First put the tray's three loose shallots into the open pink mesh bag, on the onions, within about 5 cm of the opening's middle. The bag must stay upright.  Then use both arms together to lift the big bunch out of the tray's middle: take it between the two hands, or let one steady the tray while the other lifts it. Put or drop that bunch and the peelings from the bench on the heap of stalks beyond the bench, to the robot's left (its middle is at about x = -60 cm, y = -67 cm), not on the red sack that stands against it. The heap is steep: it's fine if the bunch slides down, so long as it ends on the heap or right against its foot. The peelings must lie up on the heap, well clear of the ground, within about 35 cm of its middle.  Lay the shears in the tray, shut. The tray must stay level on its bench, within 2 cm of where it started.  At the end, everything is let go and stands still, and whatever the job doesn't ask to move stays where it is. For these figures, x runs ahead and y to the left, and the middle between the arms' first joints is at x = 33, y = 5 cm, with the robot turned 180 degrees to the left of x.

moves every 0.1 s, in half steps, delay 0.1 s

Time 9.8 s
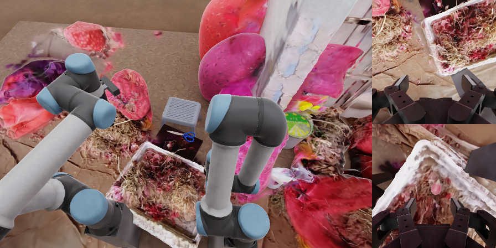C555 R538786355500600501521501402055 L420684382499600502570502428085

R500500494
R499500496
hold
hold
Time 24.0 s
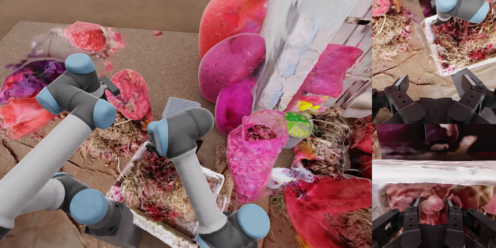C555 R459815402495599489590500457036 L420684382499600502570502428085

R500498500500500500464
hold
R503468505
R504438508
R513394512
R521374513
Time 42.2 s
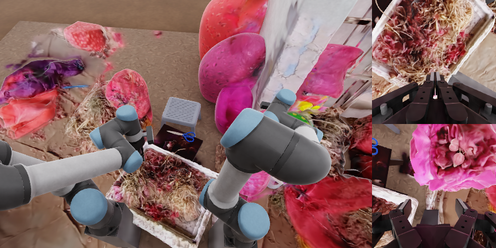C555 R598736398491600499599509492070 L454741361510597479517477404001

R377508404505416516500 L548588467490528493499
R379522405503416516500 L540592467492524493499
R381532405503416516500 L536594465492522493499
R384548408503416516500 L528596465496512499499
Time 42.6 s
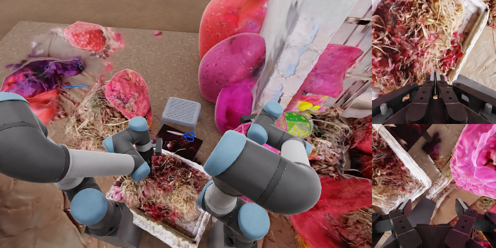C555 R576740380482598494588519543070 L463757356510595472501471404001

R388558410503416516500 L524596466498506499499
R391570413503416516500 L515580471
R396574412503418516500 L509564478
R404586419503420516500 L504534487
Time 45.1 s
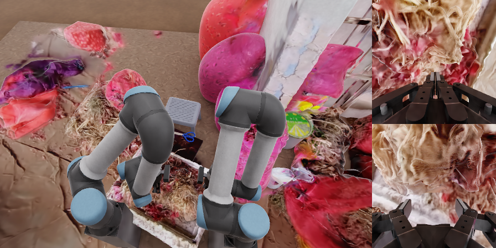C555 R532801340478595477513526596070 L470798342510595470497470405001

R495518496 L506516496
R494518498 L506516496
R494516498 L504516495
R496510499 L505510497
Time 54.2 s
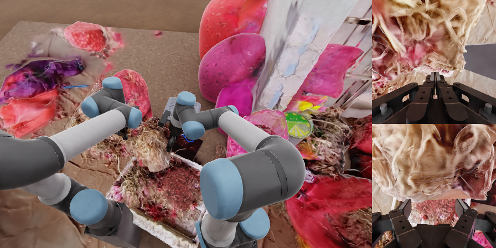C555 R486732378477595480527526593070 L430729386504595469484470406001

R465498512503500503500 L489504520
R459500516 L484506524503502497499
R459502516 L484506524
R459502516503500505500 L484504522503504497499
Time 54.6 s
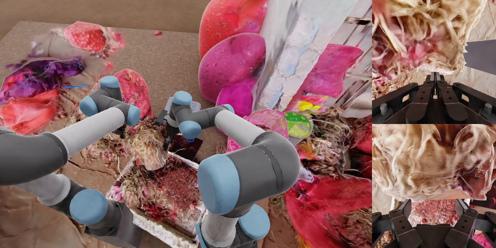C555 R482733380477596481528525593070 L426730389504595469484471406001

R457502516 L482504524
R457500516503502505500 L482506524
R467496511 L492504518
R467496511 L493504517
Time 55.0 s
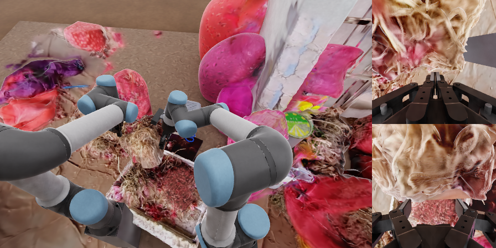C555 R478735383477596482529525592070 L422731392504595470482471406001

R465498512 L490504518501502498499
R457500516 L483506522
R459500516503500505500 L483506522501504496499
R457500516 L483506522
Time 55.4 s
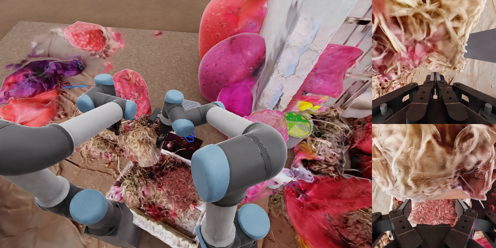C555 R474736385477596482530525592070 L418733395503595470482471406001

R457500516503502505500 L483506522
R457500516 L483506522501502498499
R467496512 L491504516
R467496512 L491506516
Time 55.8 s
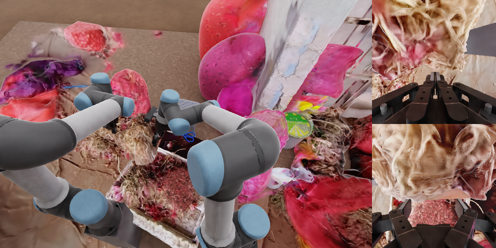C555 R469738387476596483531524592070 L413734398503595470480471406001

R464496514503500503500 L488506517501502496499
R457500516 L483508522
R457500516 L483508520
R457500516503500505500 L483508520501502498499
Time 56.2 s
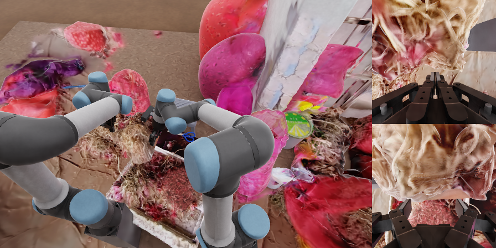C555 R465739390477596483532524592070 L409735401503596471479472406001

R457498516 L483508520
R457498516503502505500 L483508522503504499499
R467494512 L491506514
R465496512 L491506514
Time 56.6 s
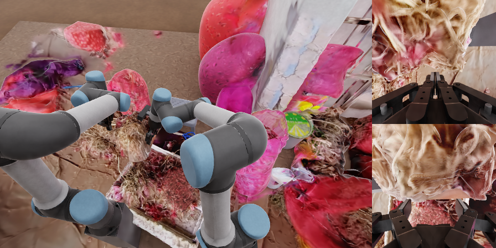C555 R460741392476596484533524591070 L405736404502596471478473406001

R464496514 L489506515
R457498516503500503500 L481508519
R457498516 L483508520499502496499
R457498516504500506500 L481510519
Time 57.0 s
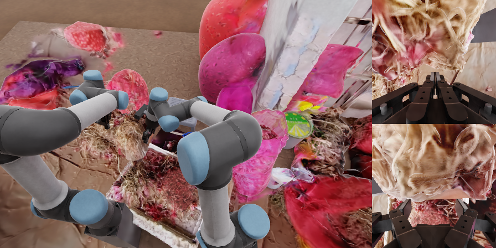C555 R456742394476596484534523591070 L401737407502596472478473406001

R457498518504500506500 L483510520501504496499
R457498518503500505500 L482510517
R467496512 L492506512
R467496511 L492506512
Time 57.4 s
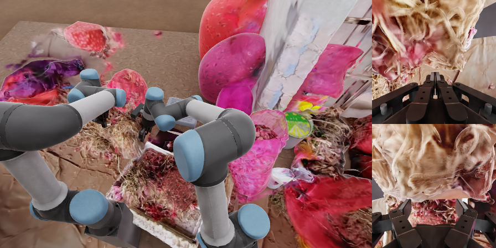C555 R451744398476596485535523591070 L396739410502596473476474407001

R463496511503500503500 L489508515
R455498515 L481510519501502498499
R457498516505502504500 L482510517
R457498516504500506500 L484510518
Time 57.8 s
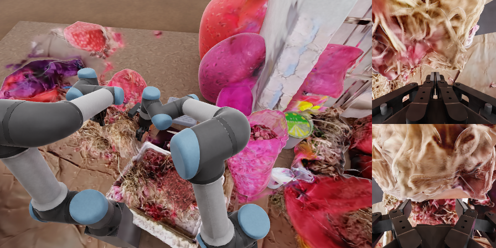C555 R448745399476596486536523591070 L393740413502596473476474407001

R457498516503500505500 L484510518499502497499
R459496516 L484510518
R457496516503500503500 L482510515499504497499
R457496516 L482512515
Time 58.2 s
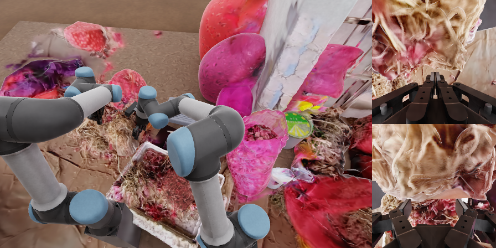C555 R443746402476596486537522590070 L388741416501596473475474407001

R455498515503502505500 L482512517
R457498516 L484512518501502496499
R457498516 L482512517
R457496516505500504500 L482512515
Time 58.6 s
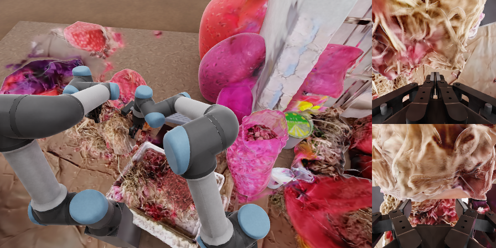C555 R438748405475596487538522590070 L383743420501597474473475407001

R457496516 L482512515499502497499
R465494510 L493508510
R467496512 L493510510
R465498512 L490512512499502497499
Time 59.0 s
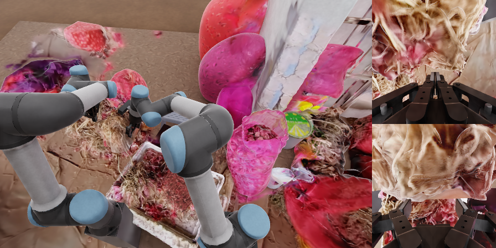C555 R434749407475596488539521590070 L379744423501597474473476407001

R457500516503500503500 L483516513
R458500514 L484516516499504497499
R458500514 L484516516
R460500514503500505500 L484518516
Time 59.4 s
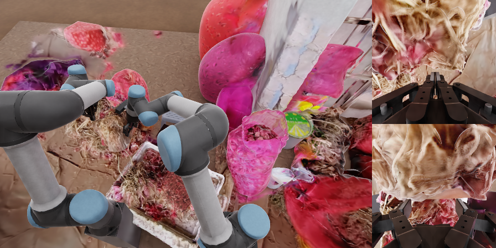C555 R429751410476596489540521589070 L375746426500597475472476407001

R459500516 L485518514499502497499
R467496511 L493514508
R467498511503500503500 L493514508
R465502510 L493516510501502498499
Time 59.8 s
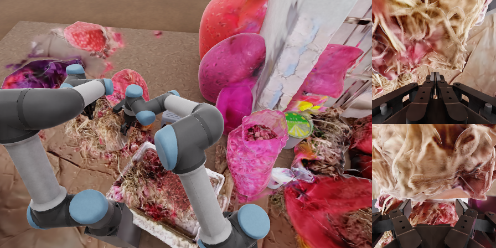C555 R426753412475596489540521589070 L371748428500597475471476407001

R460506514505500504500 L487522515
R461506517505500504500 L487522515501504498499
R461504517505500504500 L487522515
R461504517505500504500 L488522513
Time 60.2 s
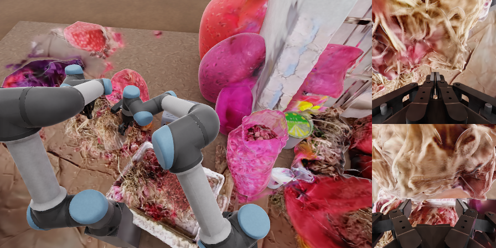C555 R421757415475596490542520589070 L367751432499597476469477408001

R461504517505500504500 L488522513499502496499
R469498511 L496518507
R471500512505500504500 L498518508
R470502514507498504500 L498522508501500496499
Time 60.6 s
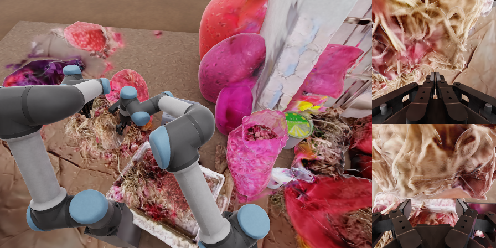C555 R418759417475597491542519589070 L364753434500597477469478408001

R465508518507498504500 L493526510
R465508518507498504500 L491526510503500497499
R465508518507498504500 L493528510503502497499
R465508518510498503500 L493528510
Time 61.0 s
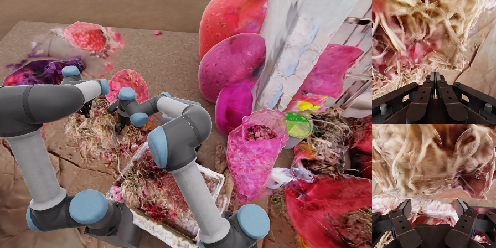C555 R415763420475597494542517589070 L361756437500598480469481407001

R465508518508498502500 L493528508503502497499
R469502511507498504500 L497522503
R471502512507498504500 L499522504
R471504512507498504500 L499526504499500496499
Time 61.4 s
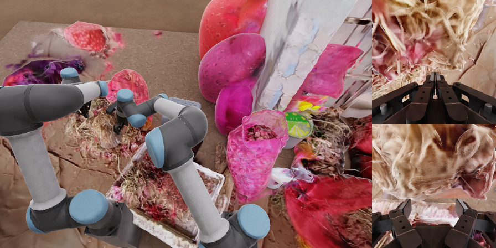C555 R412767422475597497542514590070 L358760439500599483468484407001

R468512515507498504500 L497532510501500496499
R468512515507498504500 L498532508
R469510517507498504500 L497532510503500497499
R467510517508498502500 L495532509
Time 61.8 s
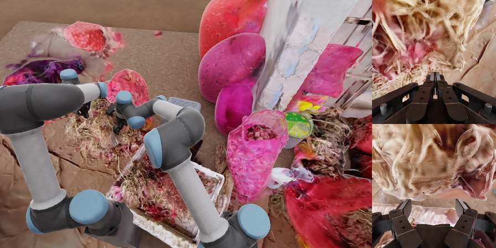C555 R410771425476597499542512590070 L356763442500599485469486406001

R467510517508498502500 L495532509503502497499
R474502510507498504500 L501524503
R474500510507498504500 L503524503
R472504510507498504500 L503528503501500496499
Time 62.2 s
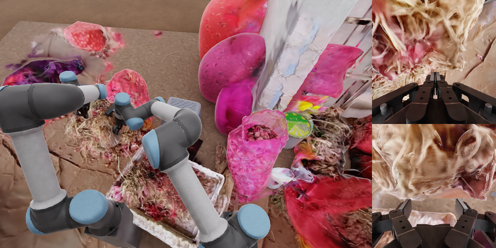C555 R407775427476597501542510590070 L354767444500599488468488406001

R470510516507498504500 L498534506
R468510515507498504500 L498534506501500496499
R468510515507498504500 L498534508501502496499
R468510515508498502500 L499534508
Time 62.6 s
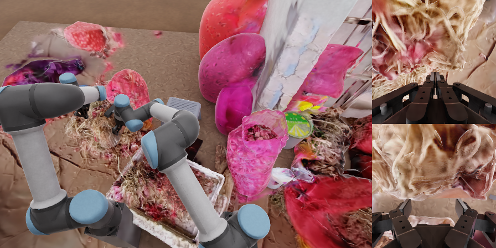C555 R405780429476597503542507590070 L351771446500599490469490406001

R470510516509498505500 L500534506503502497499
R473502512507498504500 L503526503
R472502510507498504500 L503526503
R471504512508498502500 L503530505499500496499
